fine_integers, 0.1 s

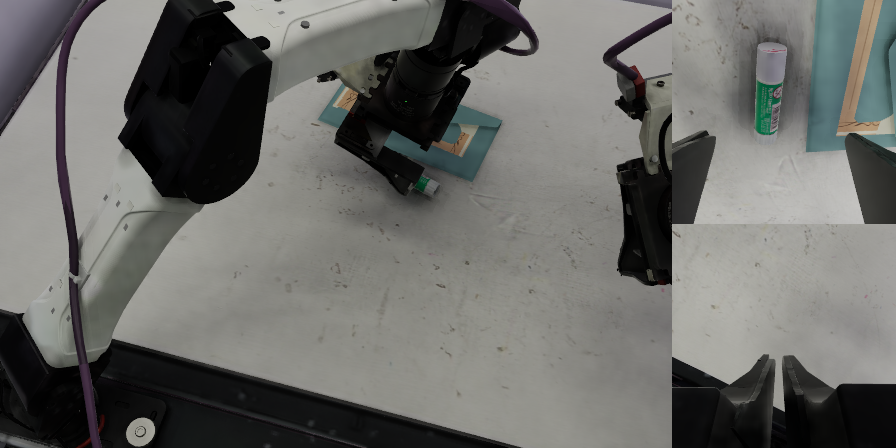R 228 -195 170, 44 26 -86, 51 -86 0, 5. L 382 22 55, 13 19 -97, 97 -21 9, 90. Camera -120 -10 702, 50 13 -86, 26 -97 0
22793,-19519,17034,-27973,-7740,-7627,457,38205,2157,5521,-23692,-19264,-3491,9034

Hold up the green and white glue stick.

22794,-19518,17035,-27973,-7740,-7627,520,38154,2221,5117,-23706,-19140,-3492,9042
